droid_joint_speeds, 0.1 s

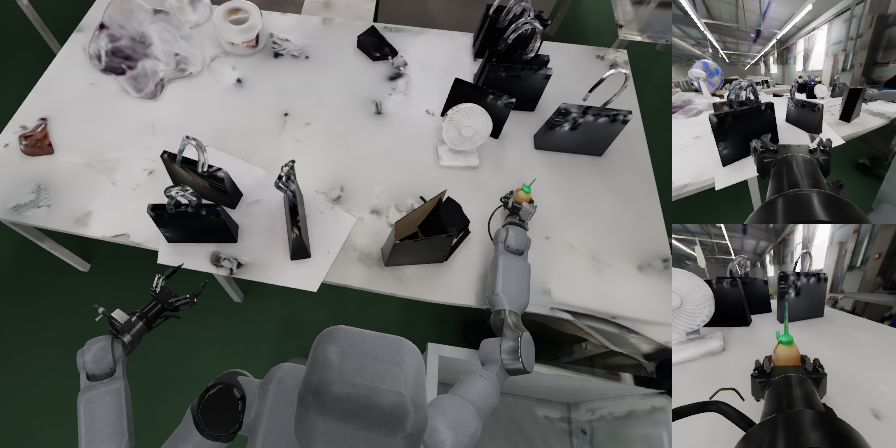R joints -10 58 -5 38 51 -16 11, 835 -509 20, 86 -27 -43, -30 -96 0, 61. L joints 127 -60 -95 -116 -54 10 51, 297 450 175, 89 -36 -29, -37 -93 1, 88. Camera -3 -5 1269, 43 8 -90, 19 -98 0

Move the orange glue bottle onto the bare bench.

[0.00, 0.00, 0.00, 0.00, 0.00, -0.01, 0.00, 0.77, 0.00, 0.00, 0.00, 0.00, 0.00, 0.00, 0.00, 0.00]
